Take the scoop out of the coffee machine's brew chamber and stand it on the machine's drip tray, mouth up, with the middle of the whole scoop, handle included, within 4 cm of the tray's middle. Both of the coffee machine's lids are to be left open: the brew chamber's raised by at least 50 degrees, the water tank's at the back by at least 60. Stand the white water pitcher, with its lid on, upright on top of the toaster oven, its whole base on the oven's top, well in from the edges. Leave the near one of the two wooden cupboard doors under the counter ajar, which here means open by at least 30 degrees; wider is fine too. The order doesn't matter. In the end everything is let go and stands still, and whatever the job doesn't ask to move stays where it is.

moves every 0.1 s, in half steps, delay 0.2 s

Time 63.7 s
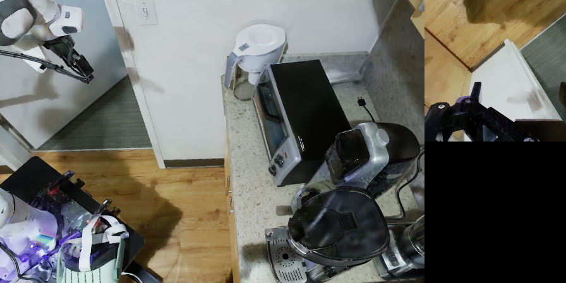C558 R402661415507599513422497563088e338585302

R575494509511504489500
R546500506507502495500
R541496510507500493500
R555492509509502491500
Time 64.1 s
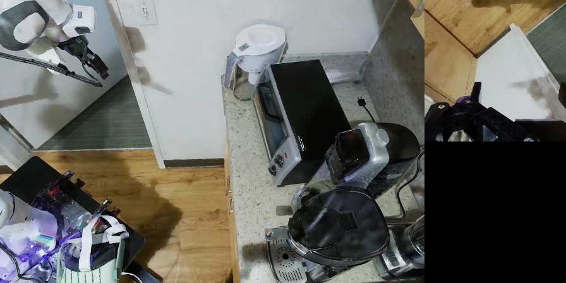C558 R413660416512597519423498564088e339584303

R575494509511504489500
R546500506507500493500
R541496510507500493500
R555492509509502491500
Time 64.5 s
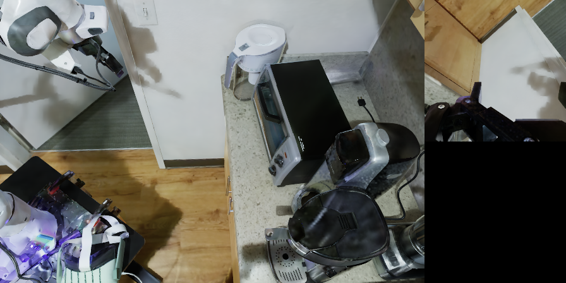C558 R424658418519595525424499565088e341583306

R577496509511504489500
R548500507507502493500
R541496510507502493500
R555490509509502491500
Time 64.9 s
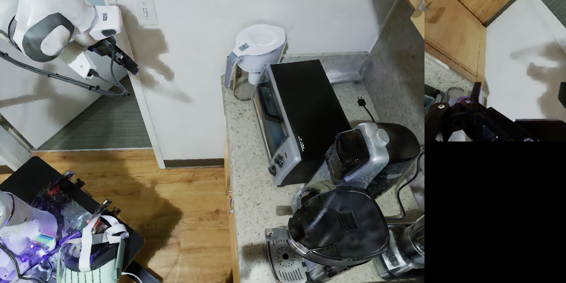C558 R436658420526592531425499566088e344583309

R575494509509504489500
R548500507505502494500
R541496510507502493500
R555490509511502491500
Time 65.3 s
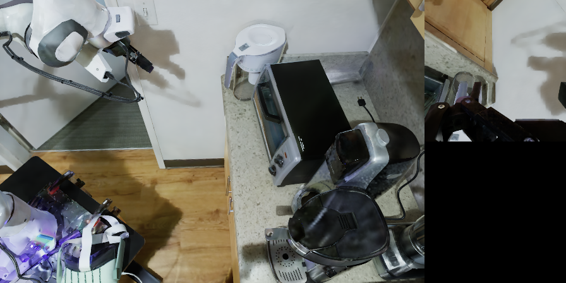C558 R447657422531589534426500567088e348582312

R575496511511502489500
R547500509507500495500
R541494510507502493500
R553488509509502491500
